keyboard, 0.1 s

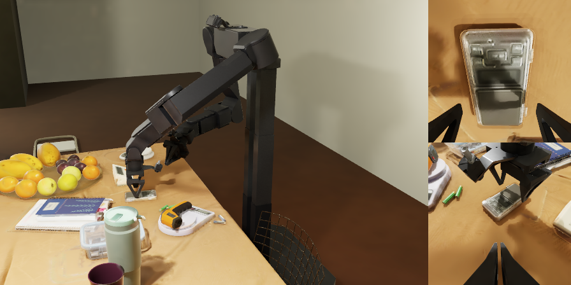R -193 720 1731, -40 49 -77, -89 0 46, 3. L -304 781 1600, -1 100 0, 19 1 -98, 80. Base. Camera 817, 0 34 94, 100 0 0

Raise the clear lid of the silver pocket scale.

L> a2 f1 s2 k1 e1 j1 x1
